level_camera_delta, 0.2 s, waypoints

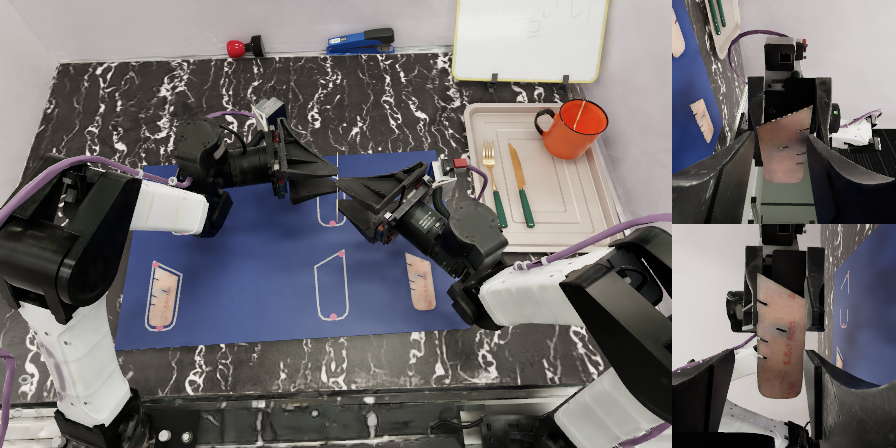R 13 548 321, -71 0 71, 0 100 -1, 57. L -16 557 360, 99 1 16, 0 -100 2, 39. Camera 702, -1 90 44, 100 1 0

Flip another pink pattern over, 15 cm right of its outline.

R496507500499500498499 L500500500500500500495
